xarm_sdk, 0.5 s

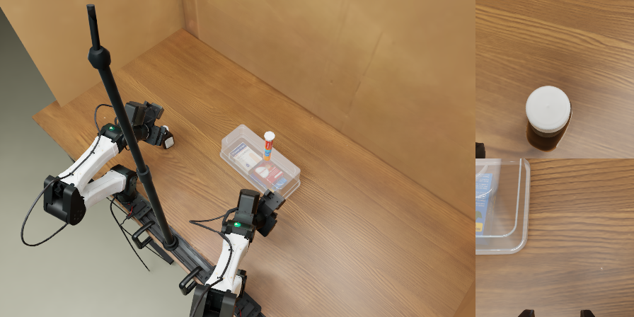R 258 -189 129, 74 -4 -68, -4 -100 1, 23. L 221 311 157, 67 18 -72, 26 -96 0, 71. Camera -205 -472 1302, 39 36 -85, 68 -74 0
right.set_servo_cartesian([257.7, -189.1, 129.5, 179.1, -47.4, -1.7])
right.set_gripper_position(203)
left.set_servo_cartesian([221.2, 310.8, 157.3, 179.9, -44.1, 15.4])
left.set_gripper_position(617)

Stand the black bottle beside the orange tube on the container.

right.set_servo_cartesian([257.5, -189.2, 129.3, 179.3, -47.5, -1.7])
right.set_gripper_position(205)
left.set_servo_cartesian([247.1, 325.2, 96.7, 180.0, -42.0, 15.3])
left.set_gripper_position(627)
